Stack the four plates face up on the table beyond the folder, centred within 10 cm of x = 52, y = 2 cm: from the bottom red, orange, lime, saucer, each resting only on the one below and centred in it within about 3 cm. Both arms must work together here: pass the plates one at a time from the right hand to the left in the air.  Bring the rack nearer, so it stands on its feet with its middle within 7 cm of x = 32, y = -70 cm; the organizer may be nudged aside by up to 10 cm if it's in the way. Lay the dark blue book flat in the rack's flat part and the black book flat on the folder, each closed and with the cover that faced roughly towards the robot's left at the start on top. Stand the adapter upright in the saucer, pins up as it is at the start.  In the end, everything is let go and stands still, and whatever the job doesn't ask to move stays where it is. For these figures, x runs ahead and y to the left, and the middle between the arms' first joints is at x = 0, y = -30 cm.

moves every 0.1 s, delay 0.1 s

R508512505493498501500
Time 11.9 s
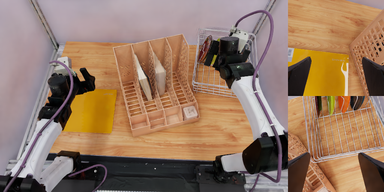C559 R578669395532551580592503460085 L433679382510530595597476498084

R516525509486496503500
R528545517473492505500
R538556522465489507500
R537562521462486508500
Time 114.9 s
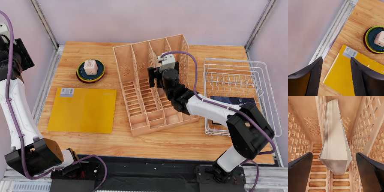C559 R512689398478524595597499523077 L383649380464551578591499542044

L501481498507500503500
L501482498507500503500
L501485498505500503500
L501491499503500502500
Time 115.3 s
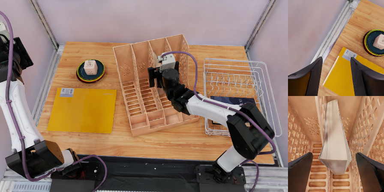C559 R512689398478524595597499523077 L383646380463547580590499543044

L500498501
hold
L500502501
L500502501
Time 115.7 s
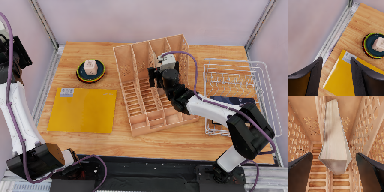C559 R513689398478524595597499523077 L383644379462544581590499543044

L500502501
L500502501
L500502501
L500502501
L500502501
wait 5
R507501502500500499484
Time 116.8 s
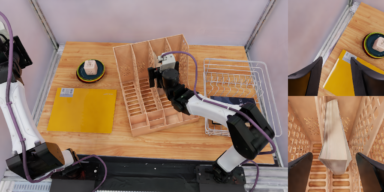C559 R513689398478524595597499523077 L383645380462545581590499543044

R514501503500500499484
R519500504500500500476
R520498505500499500486
R511497504501498500490
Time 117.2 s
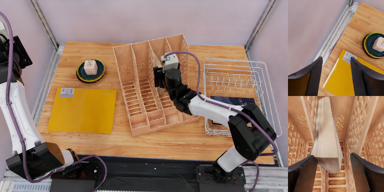C559 R517690398481525595598499520053 L383645380462545581590499543044

R503498502501497500500
R496506505500496499500
R493511510500496499500
R492519513501497499500
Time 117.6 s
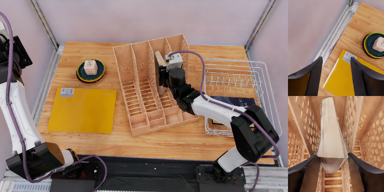C559 R520689399481525595598499520048 L383645380462545581590499543044

R491528515501497499500
R490534513501497499500
R491535511501497499500
R493528509502497500500
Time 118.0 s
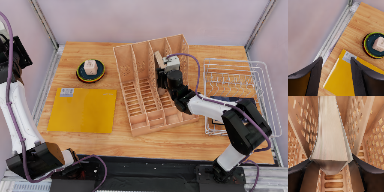C559 R518698401481526595598499520048 L383645380462545581590499543044

R493521509503497500500
R494510507503497501500
R495504507503498501500
R496501505502498500460
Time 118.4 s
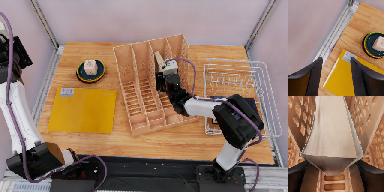C559 R517704402480526594598499521048 L383645380462545581590499543044

R497503504502498500460
R497504504501498499462
R497504504501498499462
R497504504501498499462
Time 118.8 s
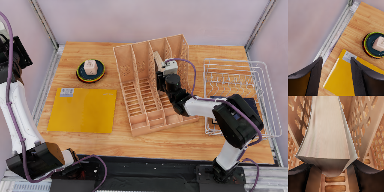C559 R517703403480525595598499521039 L383645380462545581590499543044

R499490501
R501476497
R505451484498499499490
R509427471
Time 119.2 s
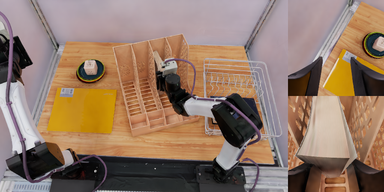C559 R517703403479525595598499522039 L383645380462545581590499543044

R512404458499500500490
R512387454502500503490
R511389443502501504490
R516403432499502503490
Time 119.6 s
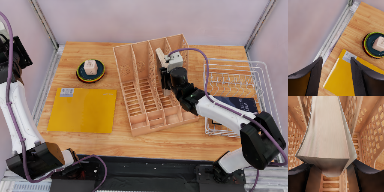C559 R521683392478531593597496524039 L383645380462545581590499543044

R509428424494504505490
R500445422489505508490
R467467439486508519490
R440483456484512529490
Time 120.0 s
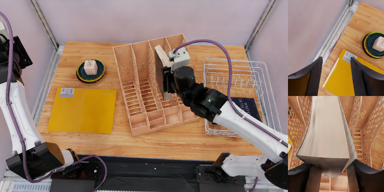C559 R517662370473535590596501528039 L383645380462545581590499543044

R421494472483516536490
R410498480482517541490
R408492484483518545490
R407481488485519550490
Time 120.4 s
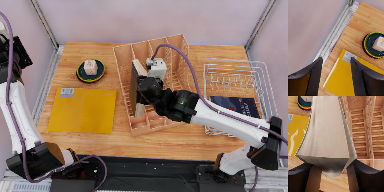C559 R490668359469547583594527520039 L383645380462545581590499543044

R407481498486520552490
R405485508487519553490
R408495521487518553490
R409499529487517552490
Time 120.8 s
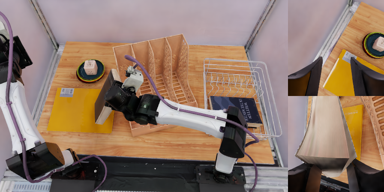C559 R462678358465551579581558499039 L383645380462545581590499543044

R409499533488514553490
R406495535488512554490
R415493536490511552490
R423493535491511548490
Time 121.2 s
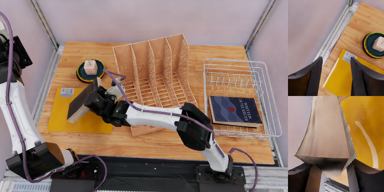C559 R436697366459550576558579479039 L383645380462545581590499543044

R446493525495509539490
R463493516498506532490
R478483508501504525490
R485477507503503520490
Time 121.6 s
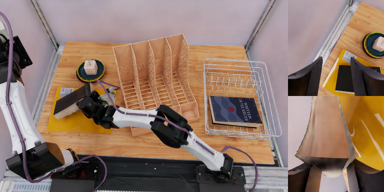C559 R422712373453546575537588469039 L383645380462545581590499543044

R490473505503503516490
R492470505503503514490
R494468504502503512490
R495467504502503512490
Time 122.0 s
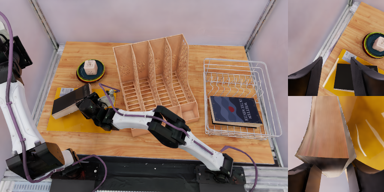C559 R420714374451543576532590469039 L383645380462545581590499543044

R495467504502503512490
R495467504502502512490
R495469504502502510490
R497473503502502508490
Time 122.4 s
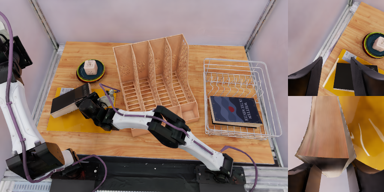C559 R420713374450541576528591469039 L383645380462545581590499543044

R498477502502502506490
R499479502502501504490
R500481502502501503490
R500483501
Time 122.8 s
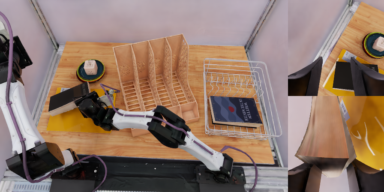C559 R419711375449539577524592469039 L383645380462545581590499543044

R500484501
R500484501
R500485500
R499488500
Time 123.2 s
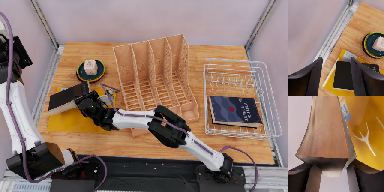C559 R419709375449538577523592469039 L383645380462545581590499543044

R499494500
hold
R499504499
R499505499
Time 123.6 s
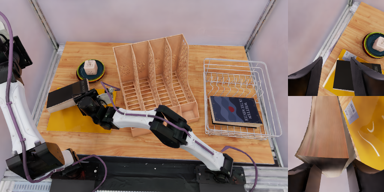C559 R419705375449536578521593470039 L383645380462545581590499543044

R499505499
R499505499
R500506499
R500507499
R500507499
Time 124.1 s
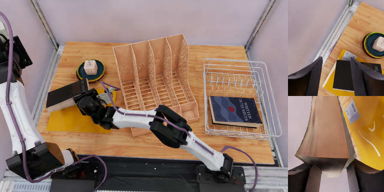C559 R419705375449536578520593470039 L383645380462545581590499543044

R500507499
R499520500
R498533500498500498490
R497544501498500497490
R496556501497500497490
R497559501497500496490
R497553500497500497490
R498540500498500499540
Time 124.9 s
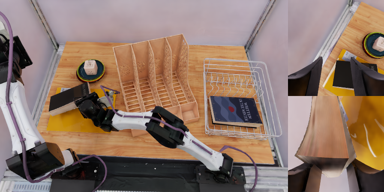C559 R418715375450539577523592469039 L383645380462545581590499543044

R497528500498500501540
R499527500498499500540
R501533499497499496510
R506542495493499491506
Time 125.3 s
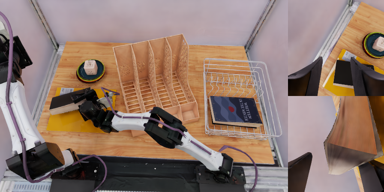C559 R417713376448535578518594470080 L383645380462545581590499543044

R509546491488499487500
R511549487484499484500
R513550484480498481500
R515551481479498480500
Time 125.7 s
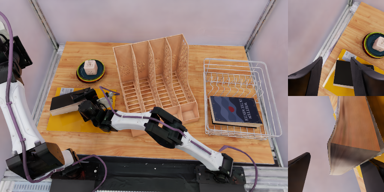C559 R417714376450540577519592465085 L383645380462545581590499543044

R518551479478498479500
R521541476480498480500
R523529475482498482500
R526507477488498486500
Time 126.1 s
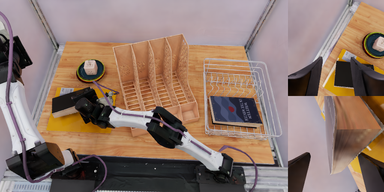C559 R419717373454554570527584453085 L383645380462545581590499543044

R528482480493498490500
R530461483498498494500
R532458485501498494500
R531474487502498492500
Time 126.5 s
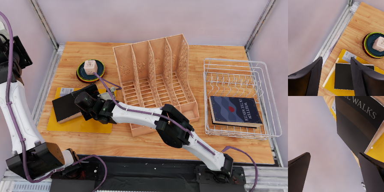C559 R423700371452553570524584452085 L383645380462545581590499543044

R529491490502498489500
R524514492501498486500
R520526493499499485500
R515538494498499485500
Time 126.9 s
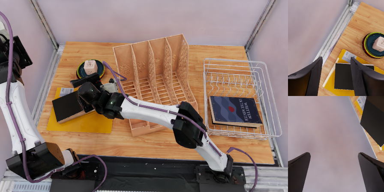C559 R428680370448545573518589458085 L383645380462545581590499543044

R513544495497499484500
R512547495496499484500
R511546495496499485500
R511546495496499485500
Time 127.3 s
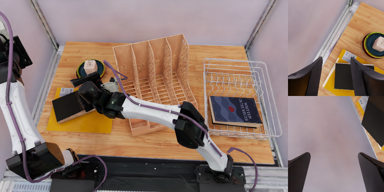C559 R429678370449545573518589459085 L383645380462545581590499543044

R511546495496499485500
R510542495496499486500
R508532496497499489500
R505521497498499493500
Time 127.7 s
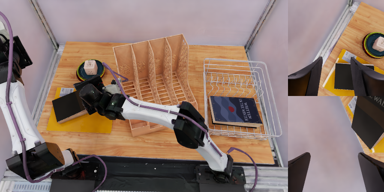C559 R431685369452550572526586457085 L383645380462545581590499543044

R502514498499500496500
R500509499
R498504500
R498503500
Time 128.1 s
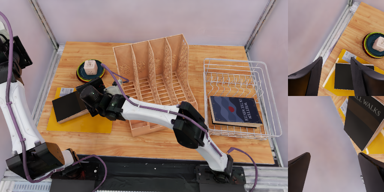C559 R432689368454553571530585456085 L383645380462545581590499543044

R498503500
R498503500
R498503500
R498503500
R498503500
R498502500
R498500499
R498498499
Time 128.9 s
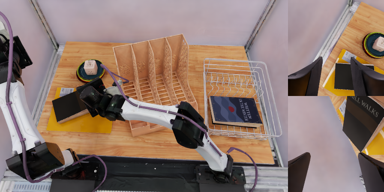C559 R432690368455554571531584456085 L383645380462545581590499543044

R498497499
R499497500
R499498501
R500498501
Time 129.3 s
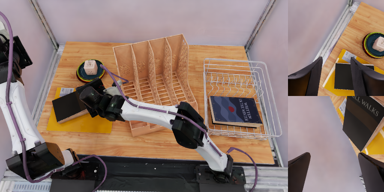C559 R432690368455554571530584456085 L383645380462545581590499543044

hold
hold
hold
hold
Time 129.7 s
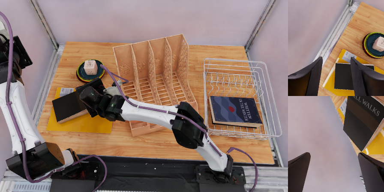C559 R432690368454553571530585456085 L383645380462545581590499543044

hold
hold
hold
hold
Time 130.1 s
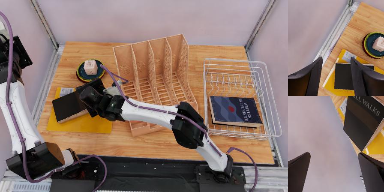C559 R432690368454553571530585456085 L383645380462545581590499543044

hold
hold
hold
hold
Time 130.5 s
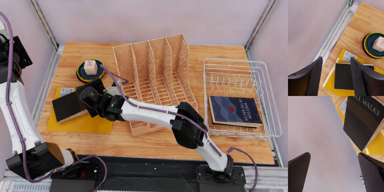C559 R432690368454553571530585456085 L383645380462545581590499543044

done
